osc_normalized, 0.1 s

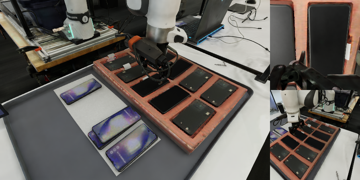R 589 -69 69, -1 -5 -100, -99 11 1, 88. Camera 858 -480 466, -47 54 -69, 74 67 2

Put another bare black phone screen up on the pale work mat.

[-0.002, -0.002, 0.001, 0.000, 0.000, 0.000, -1.00]
